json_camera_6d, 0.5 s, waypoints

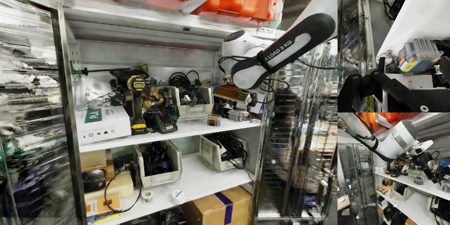R 330 -22 767, 34 67 66, -69 -30 66, 79. Camera 541, 1 -98 -21
{"arm": {"position": [0.330, -0.022, 0.767], "rotation": [-0.641, 0.675, -0.365, -0.690, -0.297, 0.660], "gripper": 0.079}}

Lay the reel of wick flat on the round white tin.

{"arm": {"position": [0.427, 0.021, 0.794], "rotation": [-0.808, 0.429, -0.404, -0.587, -0.521, 0.620], "gripper": 0.079}}
